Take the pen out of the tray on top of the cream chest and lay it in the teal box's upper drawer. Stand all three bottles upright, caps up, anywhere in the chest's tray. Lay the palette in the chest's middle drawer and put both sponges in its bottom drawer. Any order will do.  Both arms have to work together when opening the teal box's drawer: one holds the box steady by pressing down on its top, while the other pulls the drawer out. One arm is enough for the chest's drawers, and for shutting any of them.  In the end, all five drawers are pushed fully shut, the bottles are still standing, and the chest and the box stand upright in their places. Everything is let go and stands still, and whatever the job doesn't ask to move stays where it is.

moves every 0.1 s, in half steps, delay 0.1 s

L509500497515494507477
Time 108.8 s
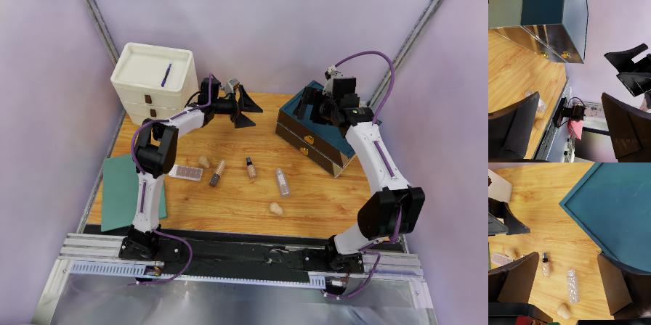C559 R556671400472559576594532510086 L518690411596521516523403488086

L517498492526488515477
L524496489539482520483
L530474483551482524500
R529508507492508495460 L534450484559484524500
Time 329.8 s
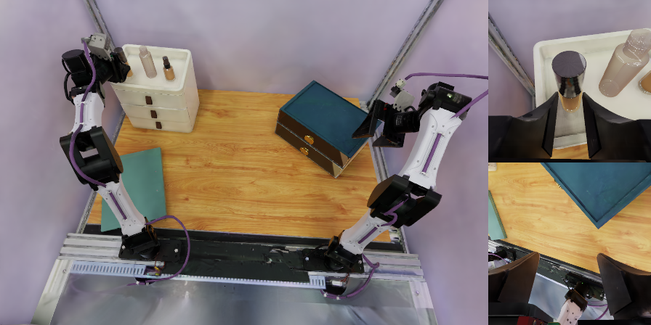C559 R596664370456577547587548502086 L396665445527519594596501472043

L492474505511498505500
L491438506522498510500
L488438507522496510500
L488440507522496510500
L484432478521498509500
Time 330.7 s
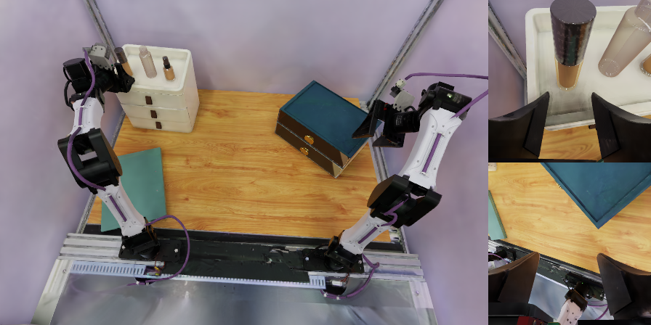C559 R596664370456577547587548502086 L394670438525525593597496475057

L487434418511492509500
L517456425506496509500
L537472431502500508500
L548490440497502508500
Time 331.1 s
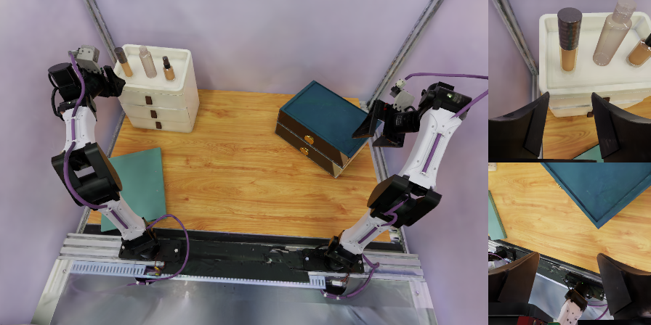C559 R596664370456577547587548502086 L393662425521522595598498479057

L560496448497506508528
L573498454496510509528
L576502459496512509521
L578500457496512509500
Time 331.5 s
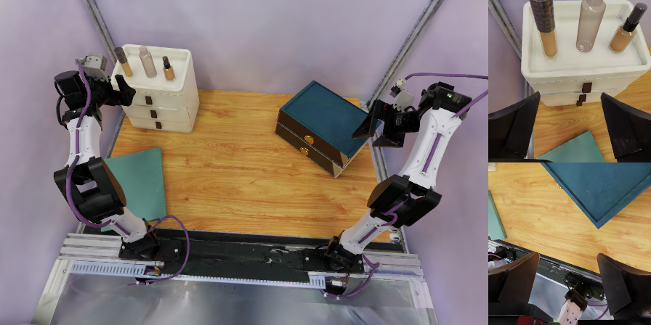C559 R596664370456577547587548502086 L402663416522526594597497478084

L576500456498510511500
L573502457497510508500
L573502457497510508500
L570502457497510508500
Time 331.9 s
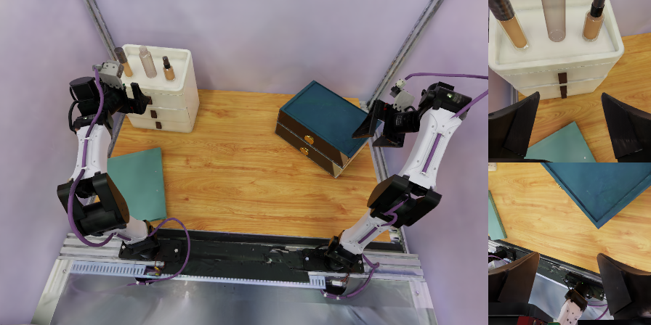C559 R596664370456577547587548502086 L414665409527530592596498472085

L565506461497508508500
L546504473499506509500
L537502479500506507500
L530502483500504507500
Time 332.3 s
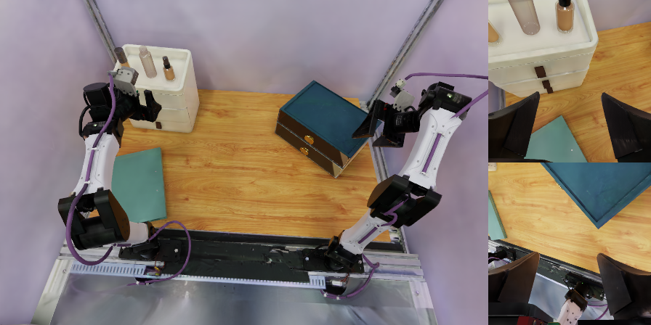C559 R596664370456577547587548502086 L425666403531532590595498468085

L531504482498506506500
L531500482500506507500
L526494486503504507500
L520496487503504507500
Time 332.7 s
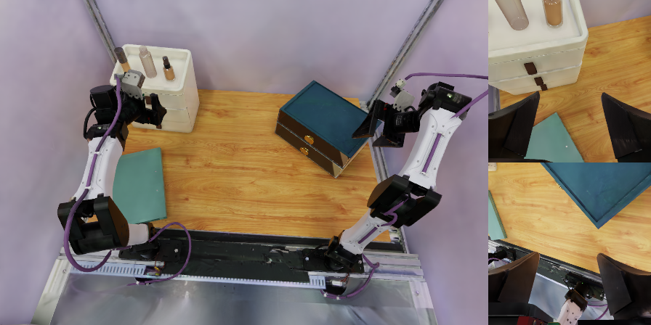C559 R596664370456577547587548502086 L429667401532534588594498466085

L518496490501504506500
L517496492502504504500
L517496492502504504500
L517494492502504504500
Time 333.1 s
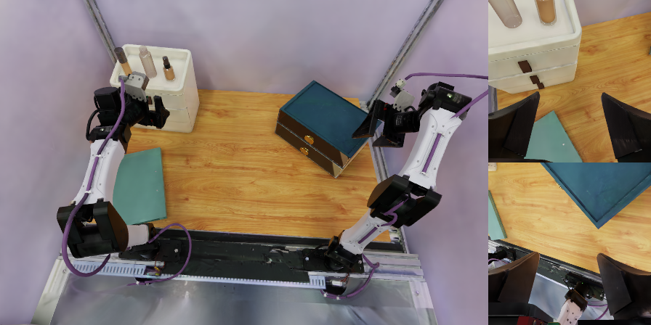C559 R596664370456577547587548502086 L432668399532535588594499466085

L512492496504504505500
L508492498504502505500
L504492500505502503500
L503492499
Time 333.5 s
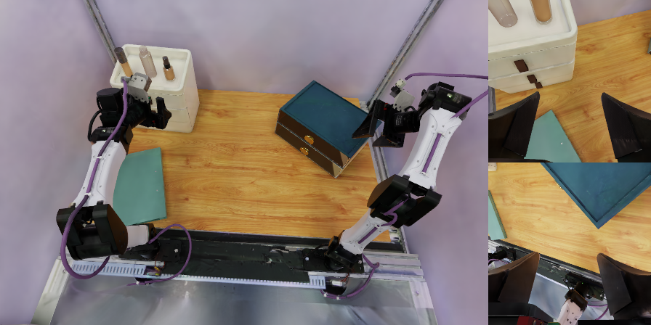C559 R596664370456577547587548502086 L433668398533536587594499465085

L503490499505502503500
L503488502505502503500
L503488502505502503500
L502490504
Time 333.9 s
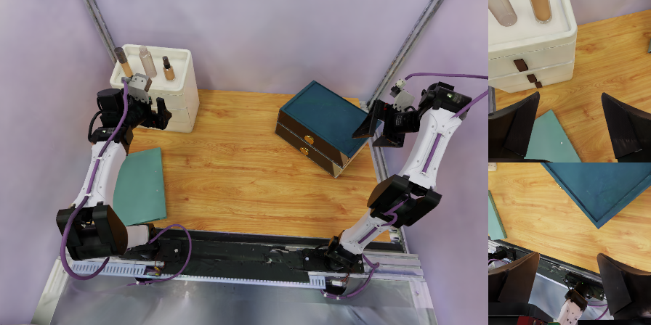C559 R596664370456577547587548502086 L433668398533536587594499465085

L501492503
L501492503
L501492503
L501492503
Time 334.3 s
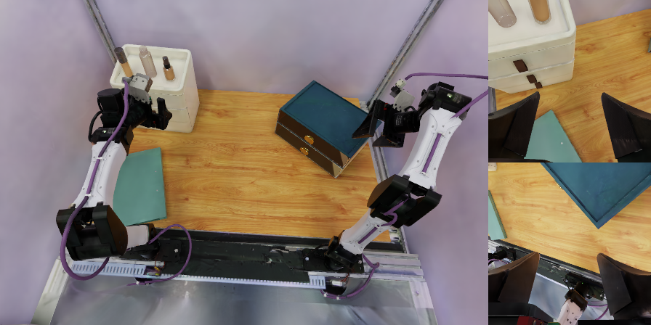C559 R596664370456577547587548502086 L434668398533536587594500465085

L499492502
L498492503
L498492503
L499492502
L499494502
L499494502
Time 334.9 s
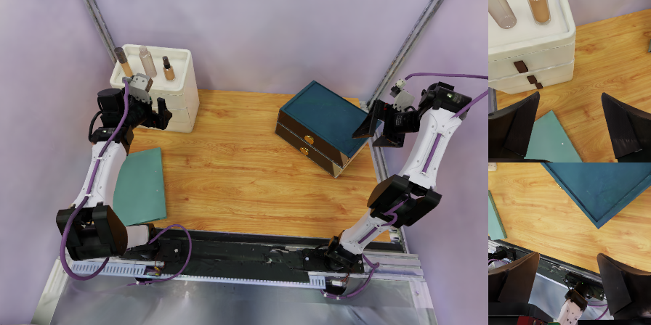C559 R596664370456577547587548502086 L434668398533536587593501464085

L499494502
L499496502
L499496502
L499496502
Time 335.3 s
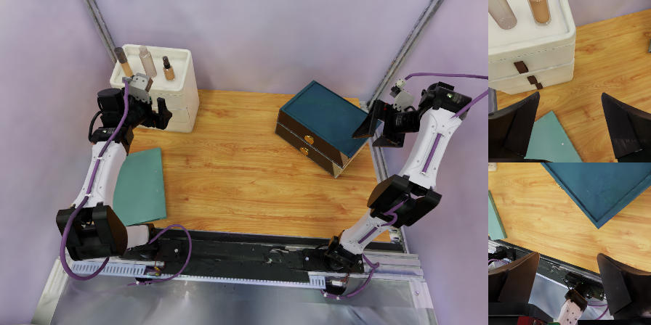C559 R596664370456577547587548502086 L434668398533535588593501464085

hold
hold
hold
hold
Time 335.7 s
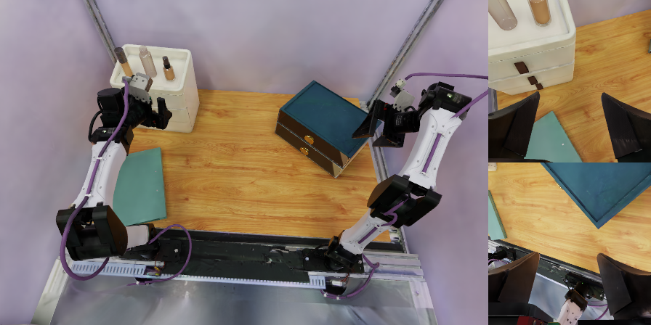C559 R596664370456577547587548502086 L434667398533535588593501464085

done
